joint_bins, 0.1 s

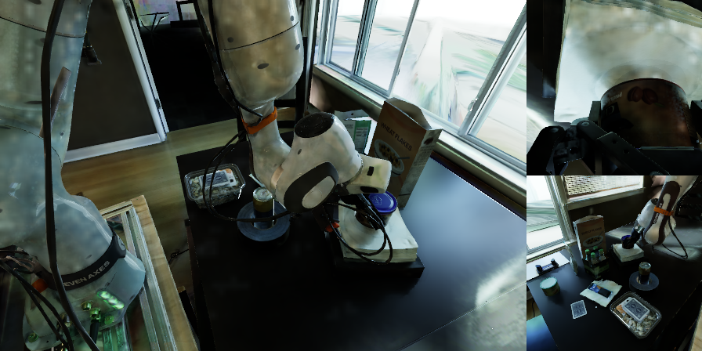R joints -9 31 -10 -135 -14 199 15, 601 -165 120, 52 -15 -84, 26 96 0, 82. Camera 152 -407 626, 38 66 -65, 86 -51 -1

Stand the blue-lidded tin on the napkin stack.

129 130 127 129 129 130 128 124
